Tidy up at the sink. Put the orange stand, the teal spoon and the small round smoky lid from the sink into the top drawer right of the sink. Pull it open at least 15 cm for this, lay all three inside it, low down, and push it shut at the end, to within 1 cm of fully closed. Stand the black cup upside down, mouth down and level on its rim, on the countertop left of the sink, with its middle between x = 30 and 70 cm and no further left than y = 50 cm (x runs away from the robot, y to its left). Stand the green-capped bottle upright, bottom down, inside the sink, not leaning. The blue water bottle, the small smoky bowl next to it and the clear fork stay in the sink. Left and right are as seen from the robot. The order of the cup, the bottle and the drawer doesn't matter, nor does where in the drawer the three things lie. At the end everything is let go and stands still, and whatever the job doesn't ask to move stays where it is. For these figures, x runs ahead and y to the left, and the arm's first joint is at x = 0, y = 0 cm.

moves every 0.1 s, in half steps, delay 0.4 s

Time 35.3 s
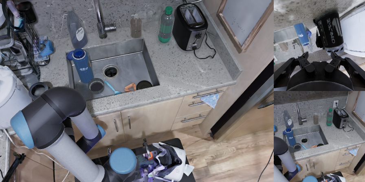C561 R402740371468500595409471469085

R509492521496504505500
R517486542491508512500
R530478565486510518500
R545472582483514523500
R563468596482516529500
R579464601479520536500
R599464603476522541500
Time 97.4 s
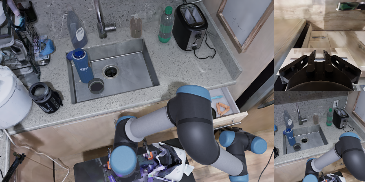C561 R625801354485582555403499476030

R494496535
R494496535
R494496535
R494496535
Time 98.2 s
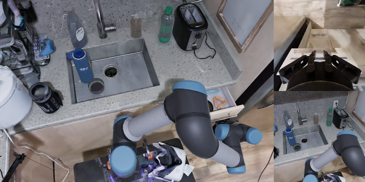C561 R622801365485582555403499476030

R494496535
R492498536
R493498538
R494498535
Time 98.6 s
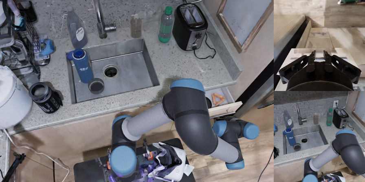C561 R621800370486582555403499476030

R494498535
R494498535
R493498538
R494498535
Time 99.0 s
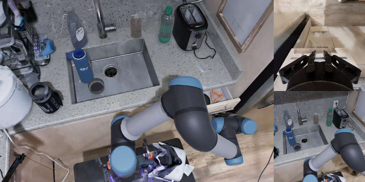C561 R619800377486582555403499476030

R494498535
R494498535
R494498535
R494498532
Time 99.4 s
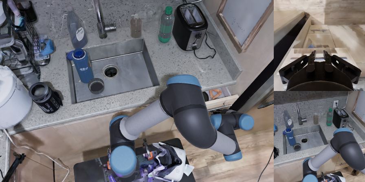C561 R618800382486582555403499476030

R494498535
R494498535
R493498538
R494498535
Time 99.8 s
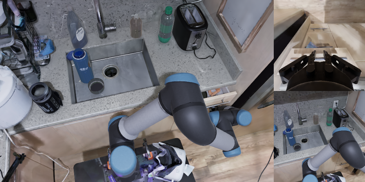C561 R617800388486582555403499476030

R494498535
R494498535
R494498535
R494498535
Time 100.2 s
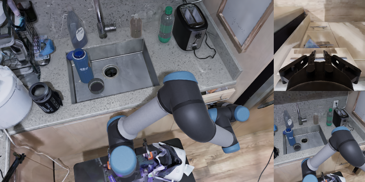C561 R615800393486582555403499476030

R495498534
R495498534
R496498528
R496498521
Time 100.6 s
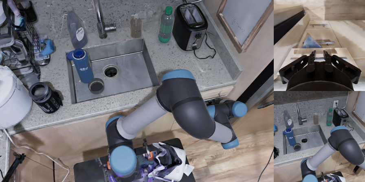C561 R614800399486582555403499476030

R498498517
R498498517
R499498516
R500498513
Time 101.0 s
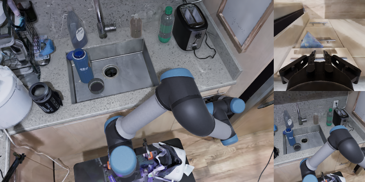C561 R613800403486582555403499476030

R500498507
R501496504
R503488498502500499511
R504478492502500499511
